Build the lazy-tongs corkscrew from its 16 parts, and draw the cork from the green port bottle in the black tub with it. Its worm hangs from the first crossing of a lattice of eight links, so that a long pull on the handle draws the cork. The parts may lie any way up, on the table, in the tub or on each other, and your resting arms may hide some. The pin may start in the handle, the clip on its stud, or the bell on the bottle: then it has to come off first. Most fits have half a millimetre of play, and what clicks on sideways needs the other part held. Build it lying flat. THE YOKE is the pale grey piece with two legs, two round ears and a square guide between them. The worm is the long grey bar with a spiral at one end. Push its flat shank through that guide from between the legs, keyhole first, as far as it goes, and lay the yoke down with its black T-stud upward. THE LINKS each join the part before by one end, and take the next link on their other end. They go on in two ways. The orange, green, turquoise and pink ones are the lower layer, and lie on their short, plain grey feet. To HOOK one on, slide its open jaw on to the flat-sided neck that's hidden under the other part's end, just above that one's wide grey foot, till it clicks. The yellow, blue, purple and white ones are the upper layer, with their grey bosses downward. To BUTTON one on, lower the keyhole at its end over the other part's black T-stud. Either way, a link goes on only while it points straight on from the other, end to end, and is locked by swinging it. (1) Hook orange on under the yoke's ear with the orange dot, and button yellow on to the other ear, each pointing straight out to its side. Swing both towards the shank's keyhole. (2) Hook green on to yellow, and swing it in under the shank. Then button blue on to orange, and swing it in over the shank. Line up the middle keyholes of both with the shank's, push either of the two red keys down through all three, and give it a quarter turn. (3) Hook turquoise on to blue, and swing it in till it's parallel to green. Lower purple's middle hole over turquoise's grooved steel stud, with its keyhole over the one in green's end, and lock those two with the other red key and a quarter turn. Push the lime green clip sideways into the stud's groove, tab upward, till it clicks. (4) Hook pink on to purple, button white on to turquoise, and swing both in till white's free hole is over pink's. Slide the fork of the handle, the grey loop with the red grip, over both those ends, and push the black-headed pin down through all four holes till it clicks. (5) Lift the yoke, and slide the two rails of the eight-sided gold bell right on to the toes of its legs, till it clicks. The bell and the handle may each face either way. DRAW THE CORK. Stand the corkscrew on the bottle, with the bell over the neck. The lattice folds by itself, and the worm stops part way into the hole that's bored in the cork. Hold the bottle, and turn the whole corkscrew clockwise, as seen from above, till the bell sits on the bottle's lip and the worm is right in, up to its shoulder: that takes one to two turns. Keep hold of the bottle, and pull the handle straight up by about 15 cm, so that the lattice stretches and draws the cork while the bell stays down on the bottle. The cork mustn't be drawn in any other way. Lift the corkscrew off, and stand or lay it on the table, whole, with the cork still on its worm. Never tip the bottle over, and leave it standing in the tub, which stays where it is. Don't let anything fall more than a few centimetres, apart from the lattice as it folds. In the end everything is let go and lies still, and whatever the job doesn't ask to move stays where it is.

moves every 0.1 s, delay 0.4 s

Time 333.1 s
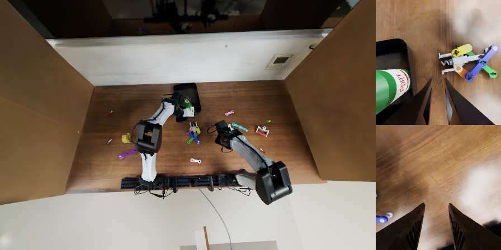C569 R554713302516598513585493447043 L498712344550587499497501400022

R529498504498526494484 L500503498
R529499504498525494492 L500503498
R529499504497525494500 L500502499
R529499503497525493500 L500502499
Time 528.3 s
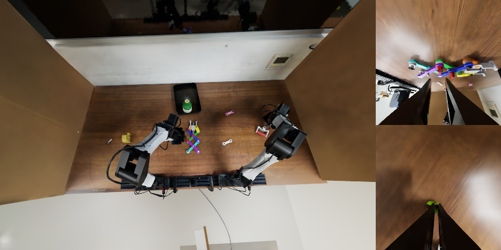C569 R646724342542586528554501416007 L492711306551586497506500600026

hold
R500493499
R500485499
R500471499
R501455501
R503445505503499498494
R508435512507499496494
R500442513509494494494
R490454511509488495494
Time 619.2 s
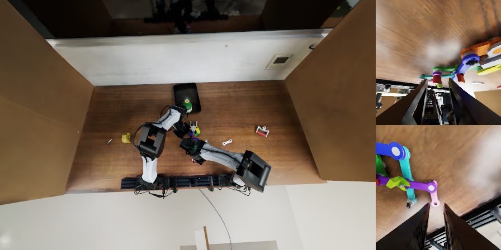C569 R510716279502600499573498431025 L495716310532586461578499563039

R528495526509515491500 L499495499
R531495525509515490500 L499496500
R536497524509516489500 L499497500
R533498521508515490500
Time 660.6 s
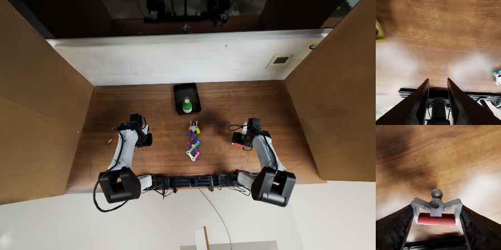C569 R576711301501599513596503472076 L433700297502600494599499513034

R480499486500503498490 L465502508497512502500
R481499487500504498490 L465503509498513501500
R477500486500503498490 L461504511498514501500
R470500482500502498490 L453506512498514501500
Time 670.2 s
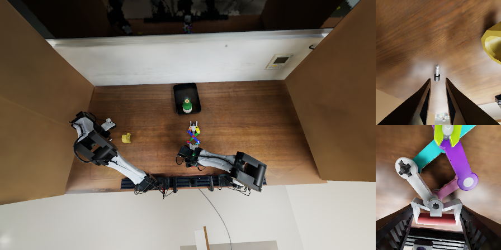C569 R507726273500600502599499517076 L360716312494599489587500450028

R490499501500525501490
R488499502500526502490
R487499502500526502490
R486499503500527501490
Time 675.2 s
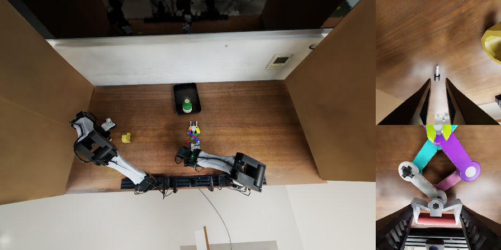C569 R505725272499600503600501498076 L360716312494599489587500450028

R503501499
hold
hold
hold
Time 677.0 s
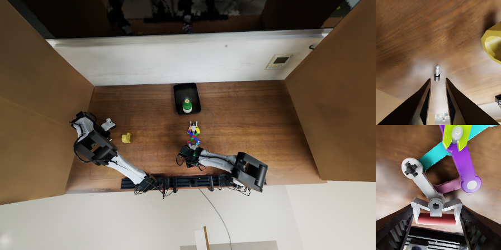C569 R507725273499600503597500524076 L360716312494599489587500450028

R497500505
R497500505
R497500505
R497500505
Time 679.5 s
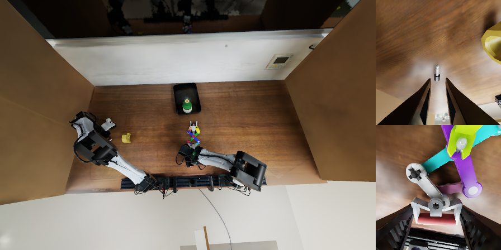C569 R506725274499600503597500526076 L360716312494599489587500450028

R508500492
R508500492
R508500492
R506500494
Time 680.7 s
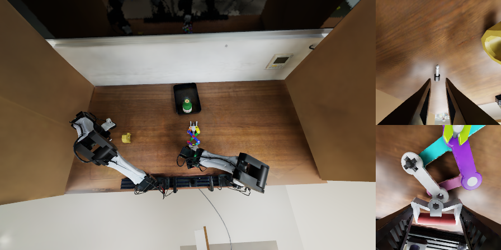C569 R508725272499600503597501525076 L360716312494599489587500450028

R502500498
R503500497
R504500497
R503500497
R503500497
R502500498
R502501498
hold
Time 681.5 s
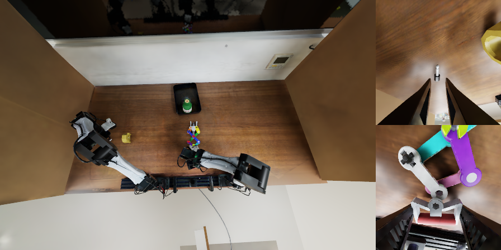C569 R509725271499600503597500525076 L360716312494599489587500450028

hold
hold
hold
R500500499
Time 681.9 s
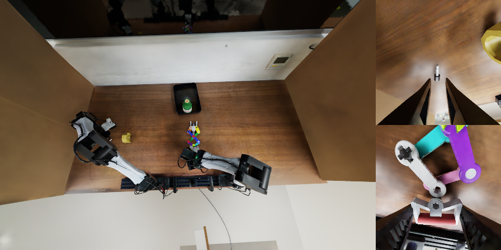C569 R509725270499600503597500525076 L360716312494599489587500450028

R501500496
R502500495
R502500494
R502486497
R502472500
R510468508501503501490 L508493501500500500472
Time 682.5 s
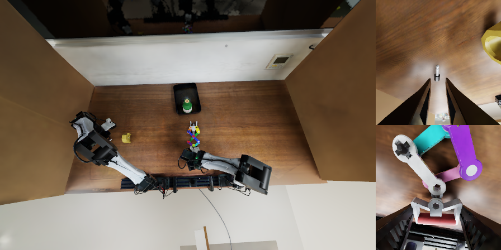C569 R510725269499600503597500526076 L360716312494599489587500450028

R513470518502505505490 L515487502500500500472
R520476521502506504490 L521481503500501500492
R528486521501505502490 L527471503501499501500
R535496518500503500490 L531461505502499502500
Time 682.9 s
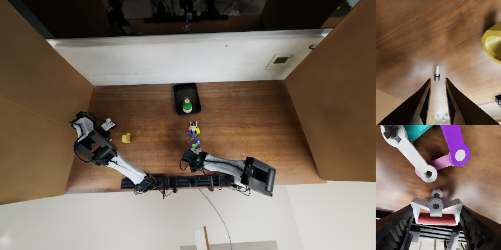C569 R514722267502600502597497525076 L360716312494599489587500450018

R541502516499503499490 L534457505503498503500
R530502511 L525466505504497503500
R529501511499500499490 L529474501503494503500
R532502512499500499490 L535480498503491502500
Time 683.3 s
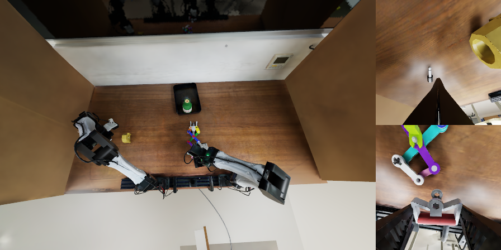C569 R521714273498600504599502515076 L366715311496599486586496450000

R539502514499502499490 L541480497503490501500
R529502510 L531480500504491502500
R528501509498498499490 L533484499504489502500
R531502510498499499490 L539489496504486501500
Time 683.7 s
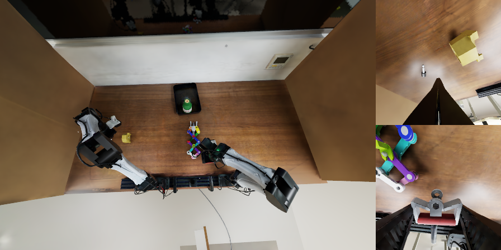C569 R532714278498600505600502508076 L375707311495599486588498452000

R535502512498500499490 L547491495504484501500
R530502509498498499490 L548491498506483501500
R524502507498497500490 L547491498507481501500
R521502505498497500490 L546492497507481501500
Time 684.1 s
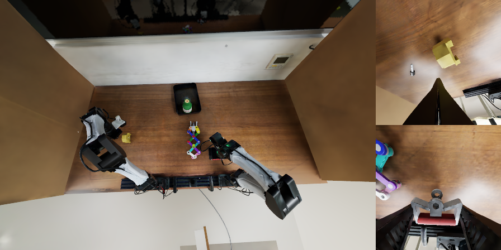C569 R543714282499600505600501501076 L385705309496599485591498459000

R513502502498496500490 L547493496506480501500
R506502499498496500490 L547494496506480501500
R501502498498496500490 L547495496506480500500
R501502498498497501490 L547495496506479500500
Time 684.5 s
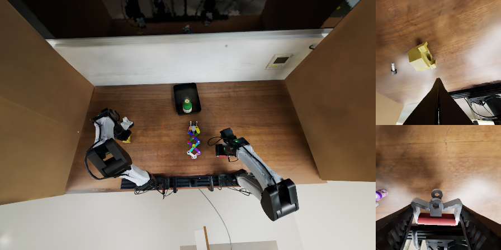C569 R553714286500600506600500496076 L400704306497599486596499472000

R501502498 L547495495506479500500
R501502498 L547496495506479500500
R501501498 L547496495506479500500
R500501498 L547496495505479499500
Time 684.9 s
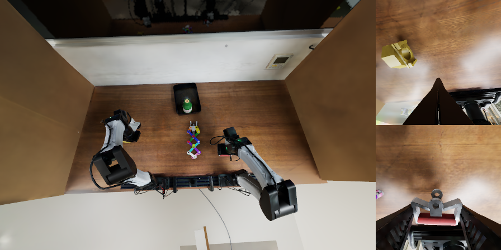C569 R555714287501600505600500498076 L414704303497599488599501487000

L547497494505478499500
L532497496505483499500
L532497495504482499500
L536497495504482499500
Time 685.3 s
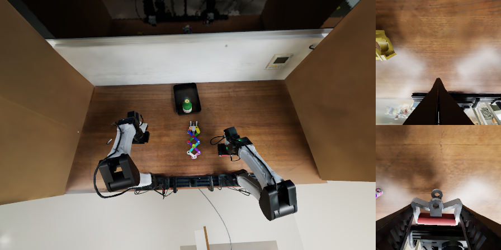C569 R555714287500600505600500499076 L429705301497599490600503503000

L544497493504481499500
L532496495504484498500
L531497494504483498500
L536497493504483499500
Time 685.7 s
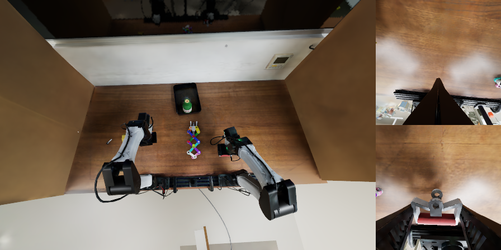C569 R555714287499600504600501500076 L440705299498600492598503518000

L544498491504482499500
L530497494504484499500
L529497494503482499500
L534497493503482499500
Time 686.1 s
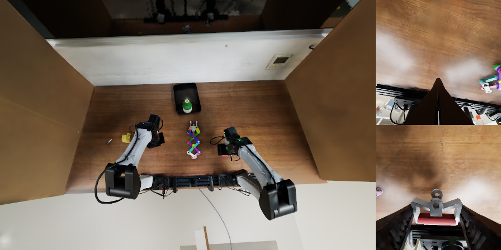C569 R555715287499600504600501500076 L452705297499600493595503530000

L543497492504481499500
L530497495503484498500
L530498496502483498500
L535499496502483499500
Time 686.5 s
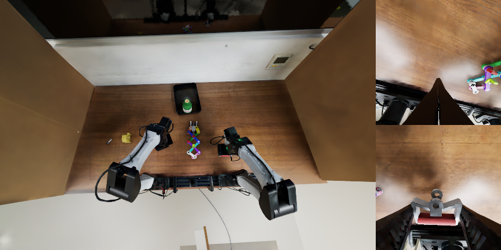C569 R555715287499600504600501500076 L463705294500600495591503541000

L545499495503483499500
L533496500503485498500
L533497503504486498500
L538501502504487498500
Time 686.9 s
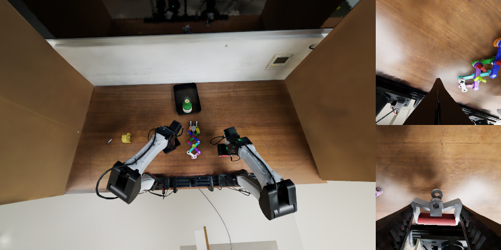C569 R555715287499600504600501500076 L473706291500600496585502552000

L546504500503488498500
L532501501503490499500
L528501503503492499500
L528502504503494498500
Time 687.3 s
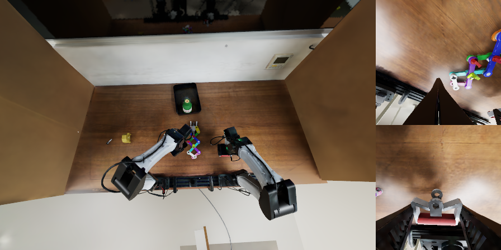C569 R555715287499600504600501500076 L484708289500600497579502561000

L530504504503496498500
L526504502503497499500
L522501503503497499500
L520499504503498498500
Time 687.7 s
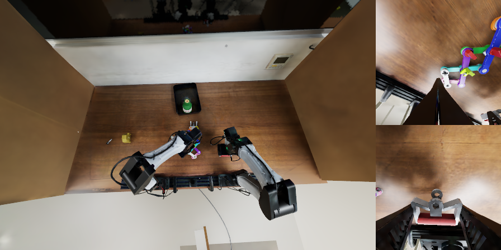C569 R555715287499600504600501500076 L493711287499600497574502567000

L517499505503498498500
L516499504503498498500
L516499503503499499500
L516498504503499498500
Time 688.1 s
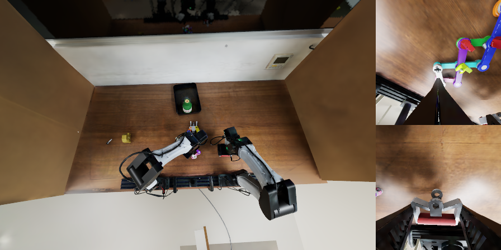C569 R555715287499600504600501500076 L499714287499600497573502568000

L516498504503499498500
L514497504503499498500
L512496504
L510495504
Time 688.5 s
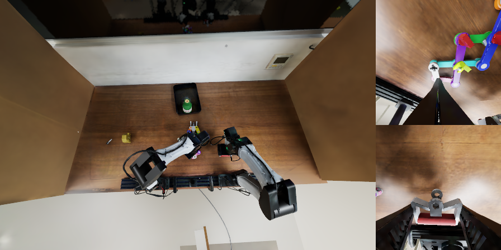C569 R555715287499600504600501500076 L502716286499600497573502569000

L510494505503500499500
L510494505503500499500
L509494505
L505496503
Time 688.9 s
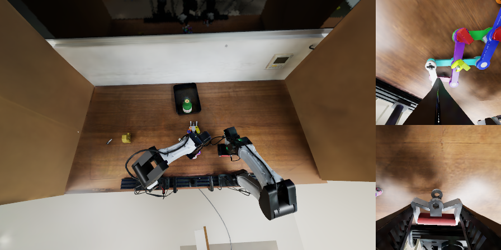C569 R555715287499600504600501500076 L504717286499600498572502569000

L502498502
hold
hold
hold
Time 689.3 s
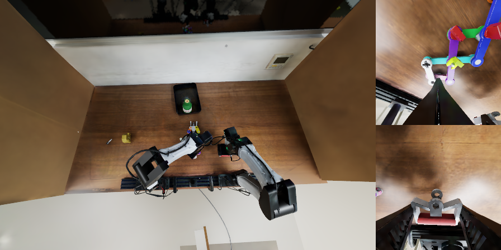C569 R555715287499600504600501500076 L506716287501600499572500569000

hold
hold
L500504501
L499509502
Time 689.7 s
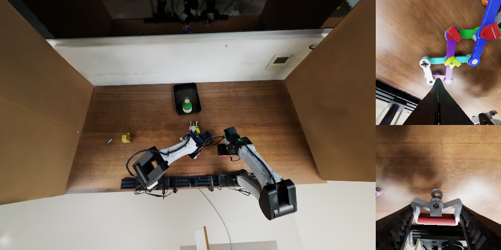C569 R555715287499600504600501500076 L506715288501600500572499569000

L499513502
L497515502
L495516499
L492517497
L491518495498500502500
L489519494497500502500
L490519494497500502500
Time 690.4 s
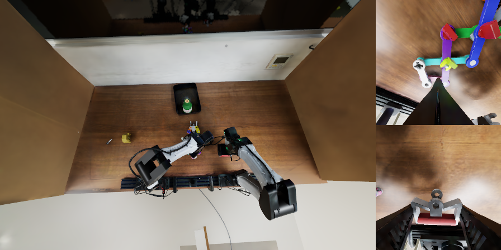C569 R555715287499600504600501500076 L508718289502600502572497569000

L490518493497501503500
L490515494497501502500
L490511492498501502500
L491508489498501502500
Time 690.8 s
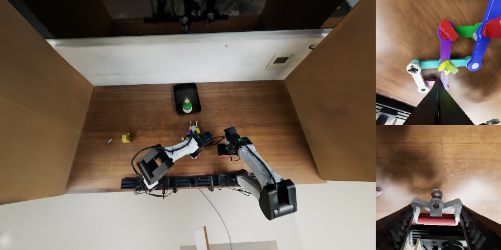C569 R555715287499600504600501500076 L509721290503600502572496569000

L491507489498501502500
L492506490
L492505489
L493505489
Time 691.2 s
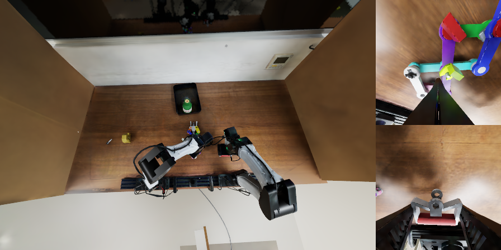C569 R555715287499600504600501500076 L509724289502600502572497569000

L492504490
L493503491
L493502492
L494501493
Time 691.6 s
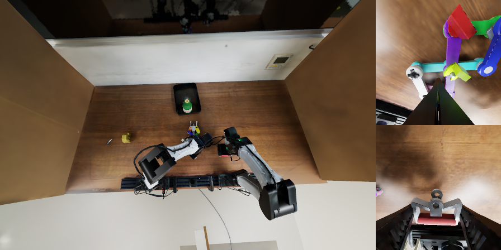C569 R555715287499600504600501500076 L508725288501600501572498569000

L494501494
L494501494
L493501494
L493501495
